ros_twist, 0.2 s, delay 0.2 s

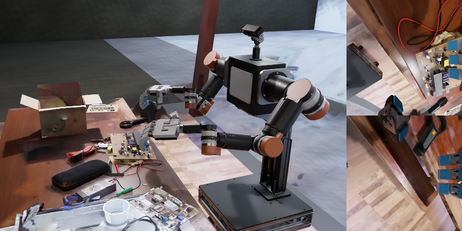R 552 -435 95, 0 0 -100, -31 95 0, 88, tips -100 -49 145, -130 -155 145, -102 -173 142, -73 -186 139. L 662 141 133, -36 -35 -87, 93 -16 -32, 124, tips -103 41 146, -145 186 137, -116 205 135, -85 217 135. Base. Head 0 40. Camera 1203 1645 838, -34 -88 -34, -93 36 0

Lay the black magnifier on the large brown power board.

right_twist: {linear: {x: 0.000, y: 0.000, z: 0.000}, angular: {x: 0.00, y: 0.00, z: 0.00}}
right_gripper: {position: 0.089}
right_thumb: {thumb_x: 0.000, thumb_y: 0.000, thumb_z: 0.000}
right_index: {index_x: 0.000, index_y: 0.000, index_z: 0.000}
right_middle: {middle_x: 0.000, middle_y: 0.000, middle_z: 0.000}
right_ring: {ring_x: 0.000, ring_y: 0.000, ring_z: 0.000}
left_twist: {linear: {x: 0.000, y: 0.000, z: 0.000}, angular: {x: 0.00, y: 0.00, z: 0.00}}
left_gripper: {position: 0.124}
left_thumb: {thumb_x: 0.000, thumb_y: 0.000, thumb_z: 0.000}
left_index: {index_x: 0.000, index_y: 0.000, index_z: 0.000}
left_middle: {middle_x: 0.000, middle_y: 0.000, middle_z: 0.000}
left_ring: {ring_x: 0.000, ring_y: 0.000, ring_z: 0.000}
cmd_vel: {linear: {x: 0.050, y: -0.001}, angular: {z: 0.00}}
head: {pan: 0.00, tilt: 0.00}
